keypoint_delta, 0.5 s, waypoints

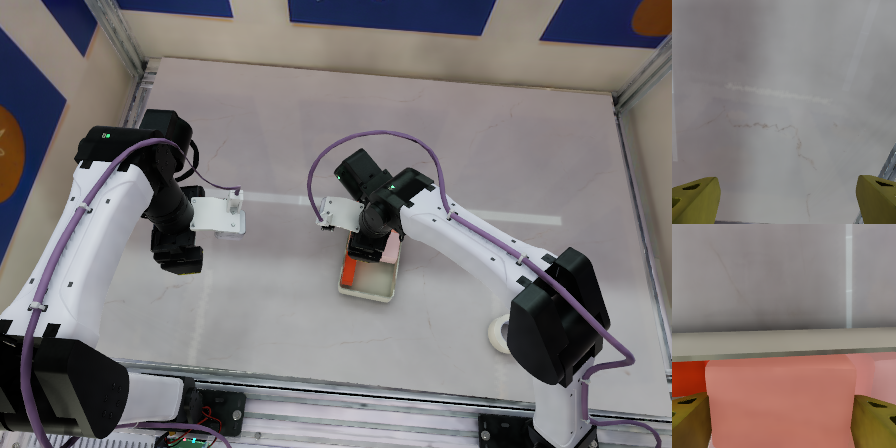R 67 756 297, -12 98 17, 20 -14 97, 65. L -224 644 237, 2 100 -6, 11 -6 -99, 71. Camera 802, 1 92 39, 100 -1 0

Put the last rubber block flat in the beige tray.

R506498502491497515485499493 L500500500500500495499500504
